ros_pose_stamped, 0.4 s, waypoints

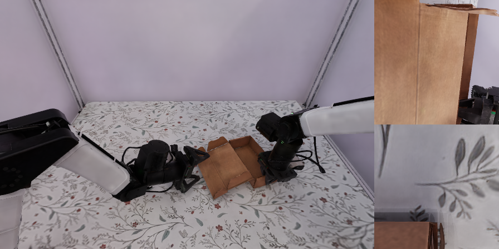R 287 -238 21, -1 8 -100, -95 -32 -2, 7. L 305 -21 69, 44 -83 -35, 19 -29 94, 95. Camera -91 8 578, 77 2 -64, 2 -100 -2
right_pose: {position: {x: 0.2871, y: -0.2380, z: 0.0213}, orientation: {x: -0.812, y: 0.582, z: 0.029, w: 0.031}}
right_gripper: {position: 0.0072}
left_pose: {position: {x: 0.3046, y: -0.0210, z: 0.0695}, orientation: {x: 0.794, y: 0.212, z: 0.131, w: 0.555}}
left_gripper: {position: 0.0946}

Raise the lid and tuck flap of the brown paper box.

right_pose: {position: {x: 0.2839, y: -0.2395, z: 0.0168}, orientation: {x: -0.814, y: 0.579, z: 0.035, w: 0.028}}
right_gripper: {position: 0.0043}
left_pose: {position: {x: 0.3059, y: -0.0272, z: 0.0534}, orientation: {x: 0.801, y: 0.206, z: 0.133, w: 0.547}}
